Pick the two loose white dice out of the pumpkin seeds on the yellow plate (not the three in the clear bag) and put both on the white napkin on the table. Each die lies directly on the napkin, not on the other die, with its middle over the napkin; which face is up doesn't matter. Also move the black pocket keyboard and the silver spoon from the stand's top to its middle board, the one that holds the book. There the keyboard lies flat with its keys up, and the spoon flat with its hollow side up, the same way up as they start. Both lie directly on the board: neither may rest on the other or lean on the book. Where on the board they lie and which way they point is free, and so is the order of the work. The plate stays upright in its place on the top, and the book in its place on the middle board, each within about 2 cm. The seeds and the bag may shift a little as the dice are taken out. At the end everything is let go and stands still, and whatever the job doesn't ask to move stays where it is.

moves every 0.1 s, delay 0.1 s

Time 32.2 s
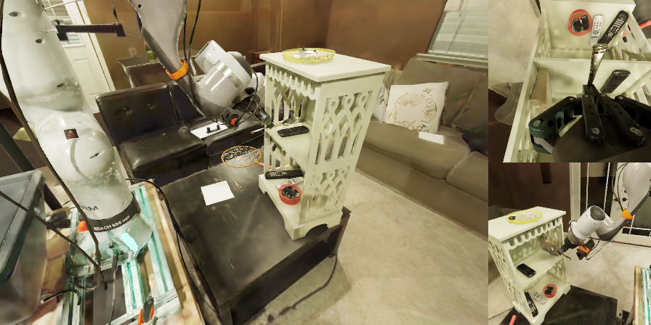C535 R529597434559578521466501594007e433477359

R528540525
R528540525
R528540525501501501494
R528540524
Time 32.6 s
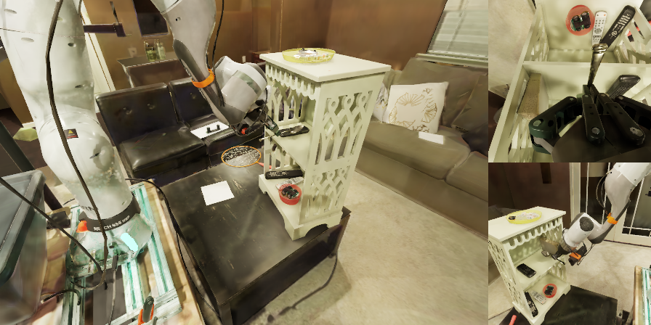C535 R537608440559578519467502594007e444484369

R530537524
R533534524
R539526524
R543519524
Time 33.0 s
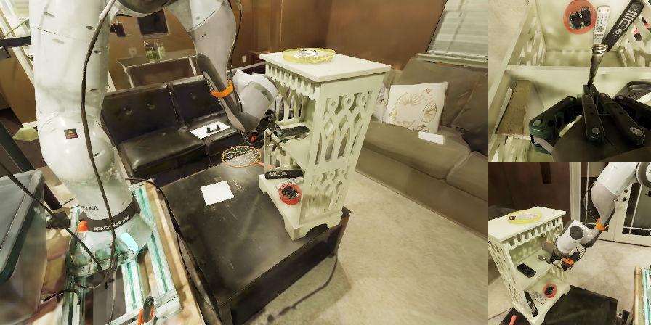C535 R546619445559578518468502595007e454492377

R544512522
R541508520
R535505517
R528504514
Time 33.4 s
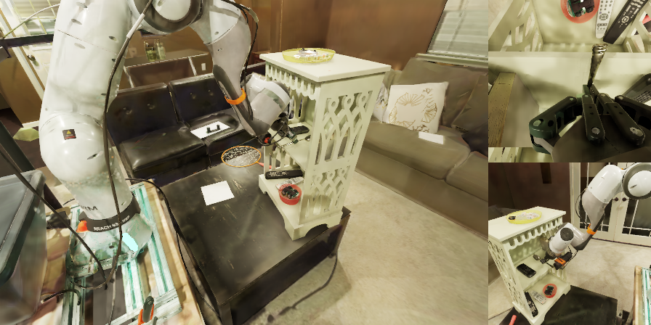C535 R558622450560578518469502595007e461499381

R522503512
R516502509
R512504507
R509505505
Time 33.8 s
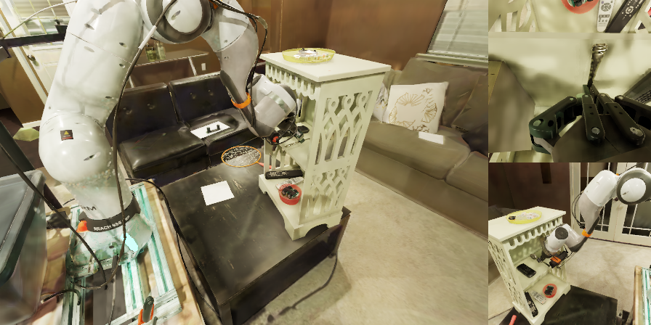C535 R564623453560578519468502595007e465503382

R508506505
R507506505
R507506505
R507505504
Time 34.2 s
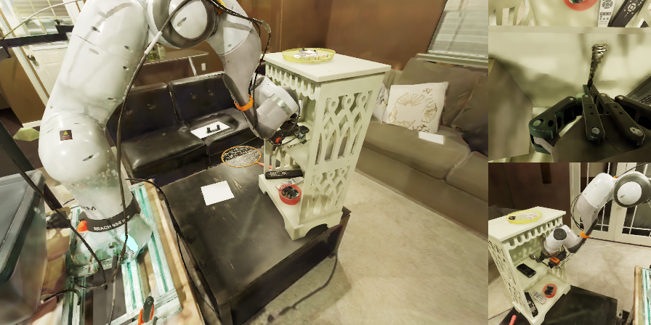C535 R566625454560578519468502595007e467505383

R505503503501500502519
R503501502501500502519
R501501501501499502518
R500501500501499501509
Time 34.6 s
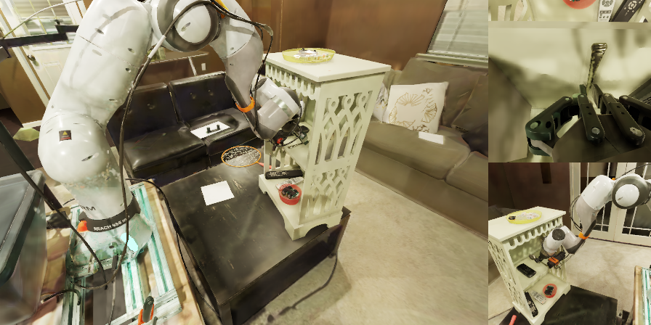C535 R568625454560578519469501595026e468507383

hold
hold
hold
hold
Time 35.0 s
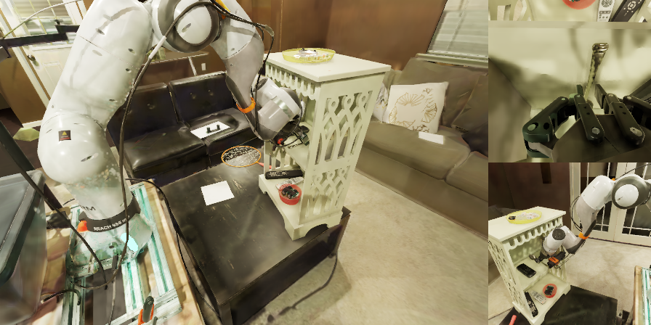C535 R568625454559578520468500595026e468507383

hold
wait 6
R492493497
R484486494
R470484488
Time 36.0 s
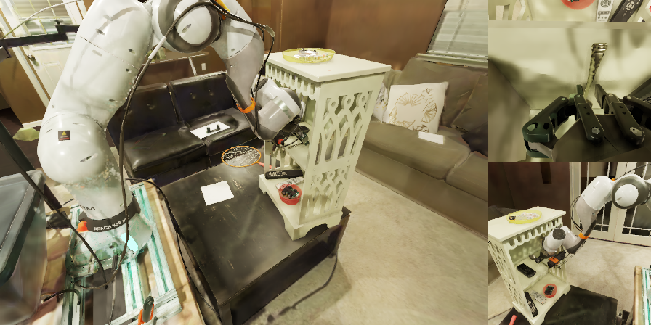C535 R567625455558578521467499594026e467506383

R458483482
R449482477
R446481473
R441469469
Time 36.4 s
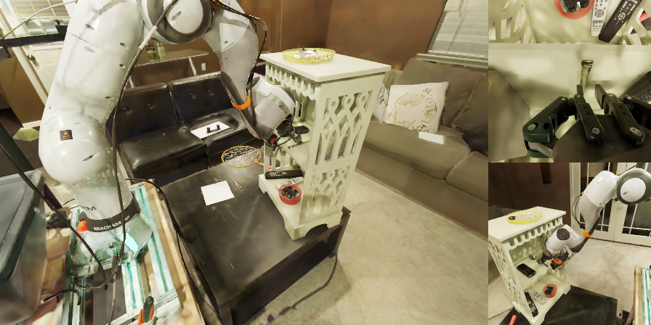C535 R556623453557579522466499594026e462500381

R436458464
R435444462499503499500
R452452467498503498500
R453447465498503497500
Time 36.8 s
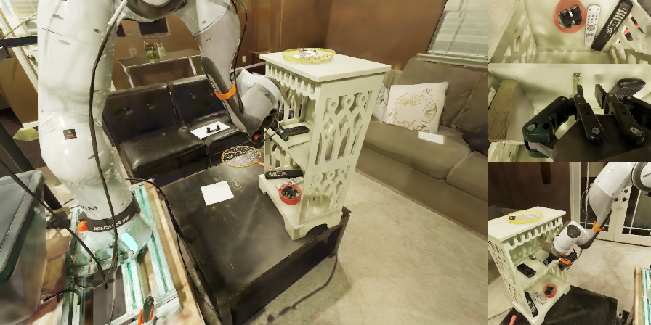C535 R540613448556579523465497594026e451489375

R459441466497501499500
R462434468496499501500
R471444471496499500500
R477444474495497501500
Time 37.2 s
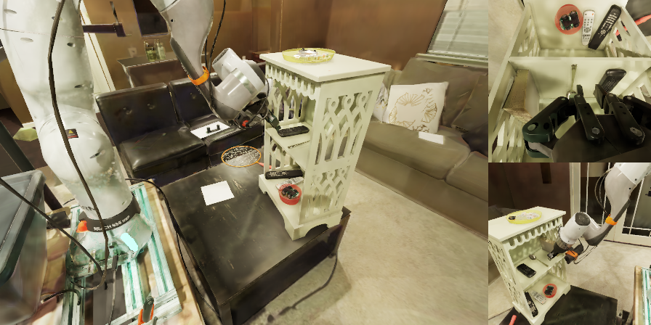C535 R532595444555580524464497593026e437479364

R481459478495497501500
R484451482494496503500
R485462486495496502500
R486450488495495504500
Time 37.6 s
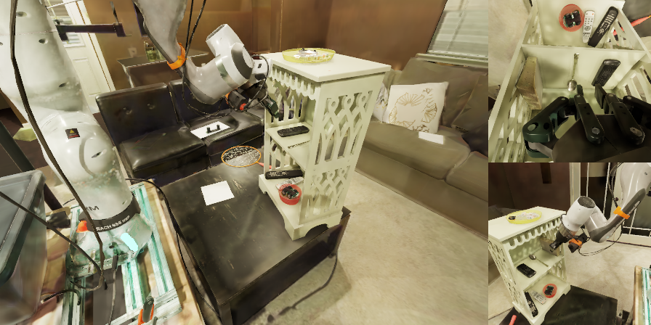C535 R531583441553581524461499592026e428476356

R487439487494493505500
R489427487494492506500
R490418488495491506500
R492415490495491506500
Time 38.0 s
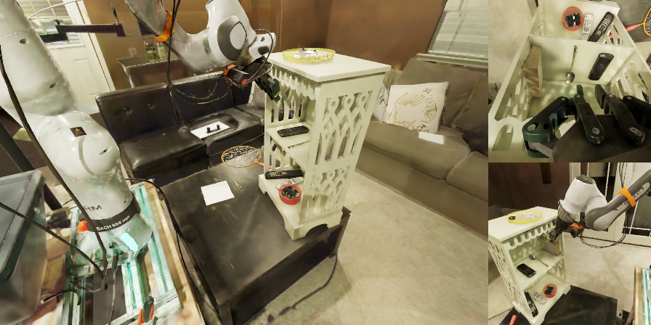C535 R530564440548584524454501589026e420474348

R494417491495490507500
R502426495495490507500
R510434499495491507500
R521450504495492507500
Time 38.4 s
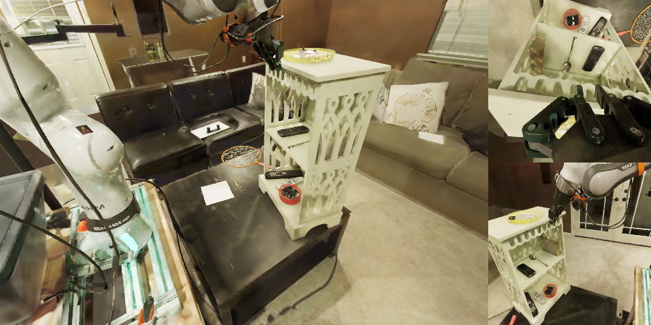C535 R530539438541588525445502583026e417474342

R530462509495492507500
R539476514495493507500
R546485517494493506500
R549494520494494506500
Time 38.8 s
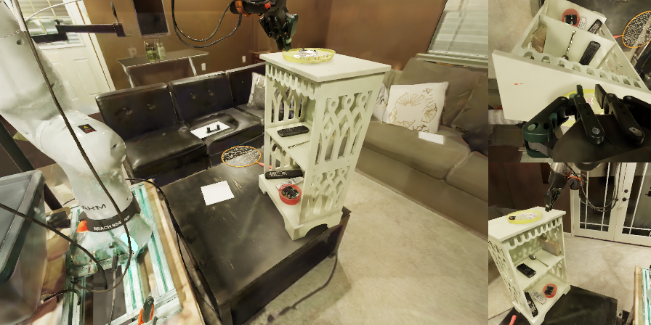C535 R539529439534590527438500578026e423475348

R548498520494495505500
R543500518495496504500
R537499515495497503500
R526498509496499503500
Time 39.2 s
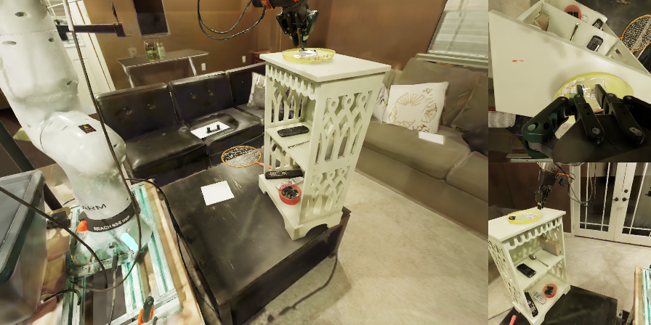C535 R551529445529592527433499574026e432477360

R522497505496499502500
R519496503497499502500
R517496501497500502500
R515497500497500502500
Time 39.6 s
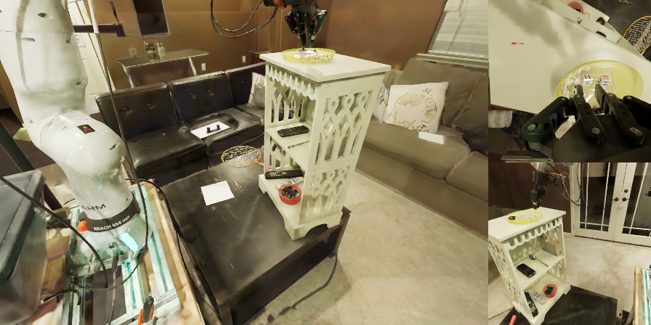C535 R557529447527593526431500573026e437480367

R513498500497500502500
R512499500497500502500
R512499500497500502500
R512499499498500502500
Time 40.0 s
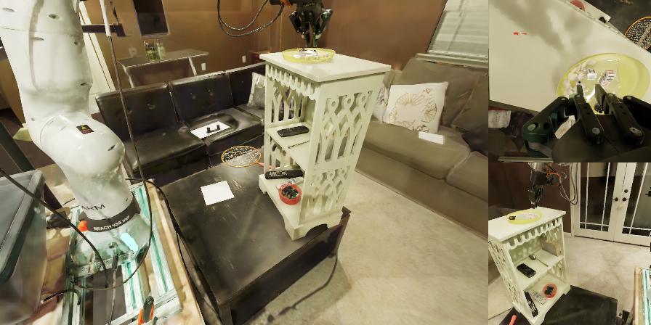C535 R560529448526593525430500572026e440482370

R509498498498501502500
R506498497498501502500
R503498496498502502500
R501498496498502502500
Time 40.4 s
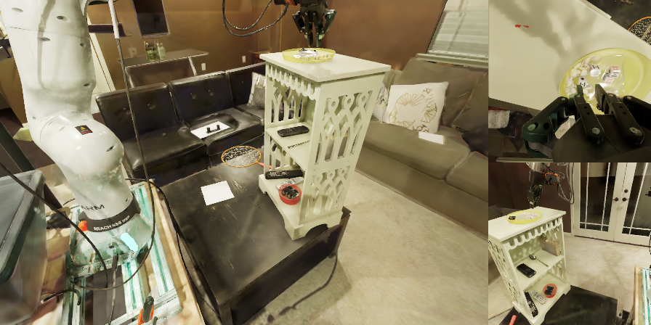C535 R562529449526593525430500571026e442483372

R501498495498502502500
R500498495498502502500
R501498496
R501499498
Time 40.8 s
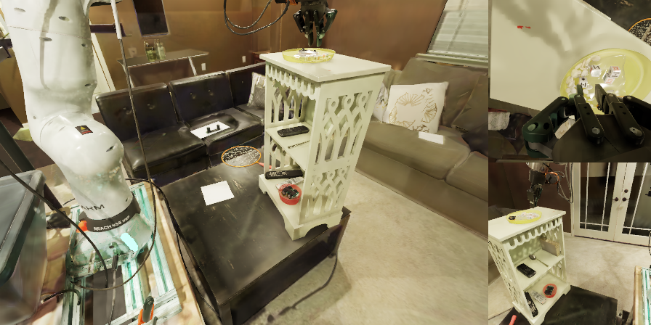C535 R562529448525594524430500572026e443484372

hold
hold
hold
hold
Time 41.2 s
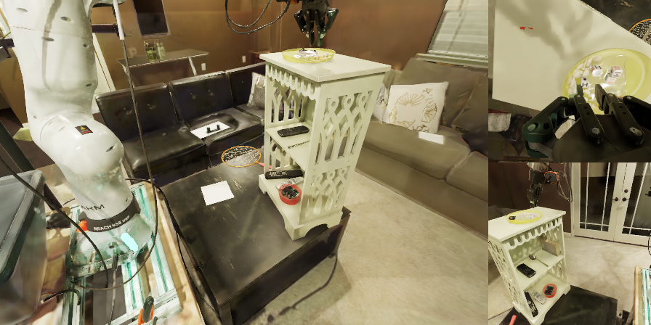C535 R563529448524594523431500572026e444484373

hold
R502507504
R507515508
R509523510
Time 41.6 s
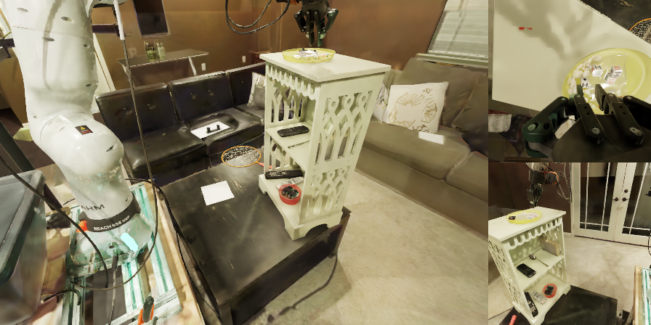C535 R563530448524594523431500573026e444485374

R511528511
R512525510
R510521508
R508514505
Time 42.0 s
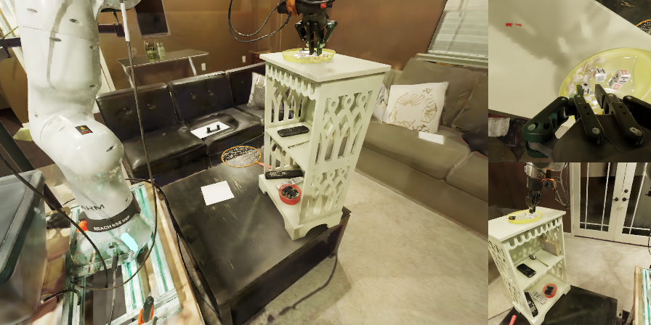C535 R565537451523595522431500573026e446486376

R505511502
R505511502501499498474
R504511501501499499474
R503510500501499499478
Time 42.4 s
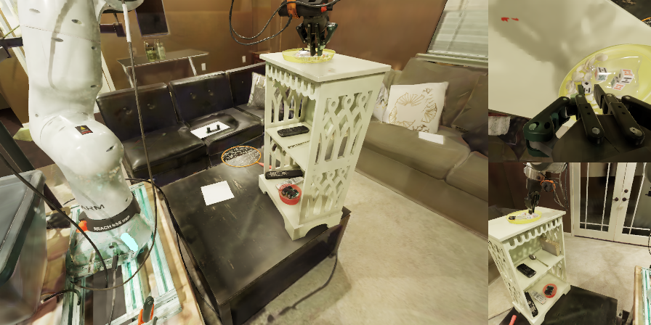C535 R566538452524594523432500573015e446487376

R502509500501499499486
R502509500501499499486
R502509500501499499486
R501509499
